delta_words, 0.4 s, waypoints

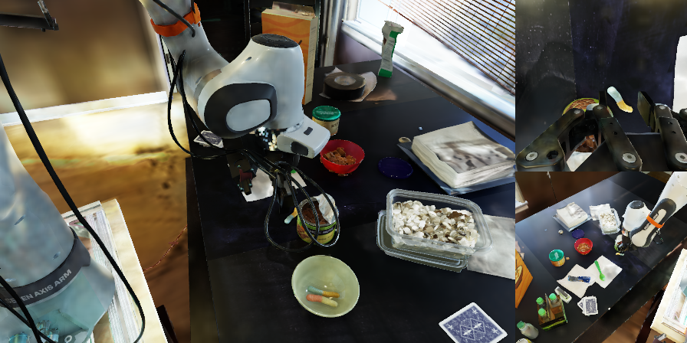R 36 487 476, 3 100 1, -22 0 98, 39. Camera 553, -2 64 77, 100 3 0

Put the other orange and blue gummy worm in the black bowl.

R right 9 down 8 away 5 ccw 1 open 1
